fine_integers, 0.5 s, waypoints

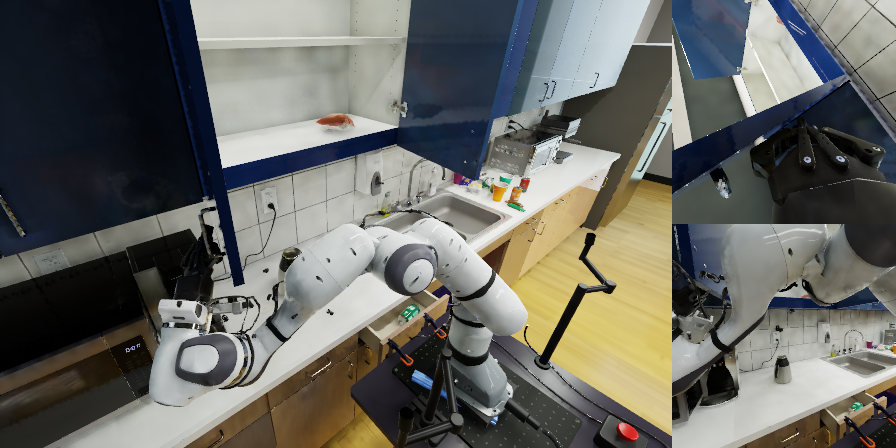R 417 538 605, 62 -54 57, 79 39 -48, 0. Camera -247 695 994, 67 -54 -52, -63 -78 0
41746,53788,60478,521,10291,-12278,0

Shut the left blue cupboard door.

40364,44157,60975,251,9656,-12440,20
